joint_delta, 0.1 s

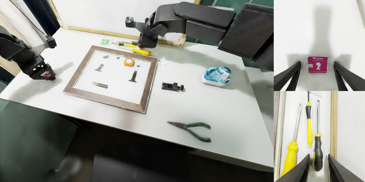R joints -70 19 83 -72 -48 22 48, 680 1 22, 40 38 -83, 91 -21 35, 36. L joints 67 -69 -84 94 75 -19 -65, 516 371 13, 10 -11 -99, -71 -70 0, 62. Torso joints 140. Base. Camera 216 25 393, 49 0 -87, -1 -100 0

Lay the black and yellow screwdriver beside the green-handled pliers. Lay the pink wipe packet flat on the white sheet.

R500500500500500500500464 L500500500501500502500465 B500500500
